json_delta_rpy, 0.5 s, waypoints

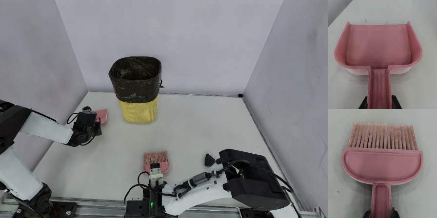R 116 10 30, 77 6 -64, 14 -99 7, 21. L 379 361 63, 77 25 -59, 30 -96 -1, 26. Camera -161 -12 682, 75 1 -66, 3 -100 2

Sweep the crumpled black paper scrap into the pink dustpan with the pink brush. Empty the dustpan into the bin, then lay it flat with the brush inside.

{"right": {"position": {"x": 85.5, "y": -68.9, "z": 115.6}, "rotation": {"roll": -26.3, "pitch": 11.0, "yaw": 10.4}, "grip": 0.00}, "left": {"position": {"x": -102.8, "y": -39.6, "z": 45.3}, "rotation": {"roll": -2.1, "pitch": 2.4, "yaw": -13.2}, "grip": 0.00}}
